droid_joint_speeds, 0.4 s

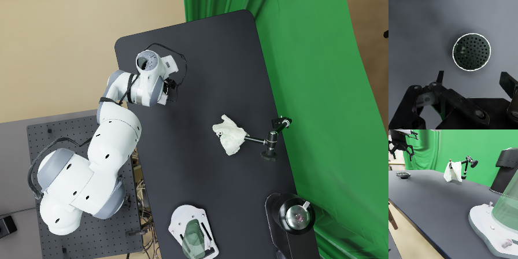R joints -4 24 50 -129 -30 141 6, 364 388 127, 0 -1 -100, -88 48 -1, 84. Camera 474 112 1379, 1 4 -100, 99 -16 0

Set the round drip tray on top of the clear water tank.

[0.11, 0.14, -0.11, 0.07, -0.11, 0.04, 0.09, 0.00]
